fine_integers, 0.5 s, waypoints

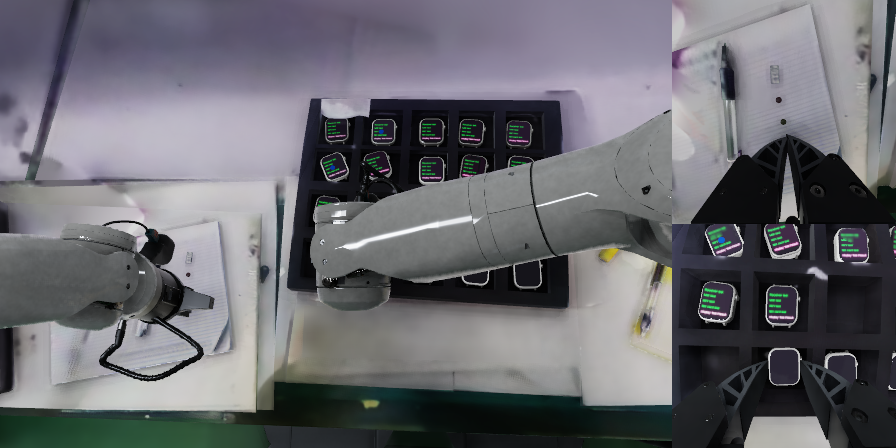R 297 60 22, 18 -1 -98, 0 -100 1, 37. L 234 340 15, 0 0 -100, -9 -100 0, 7. Camera 137 -2 846, 26 14 -96, 3 -99 -14
29670,6019,2159,31148,0,2748,3682,23374,34022,1533,31347,-1403,-1,663

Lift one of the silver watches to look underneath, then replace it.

29656,6026,3258,31146,5,2749,5182,23402,34035,2727,31352,-1418,0,1746
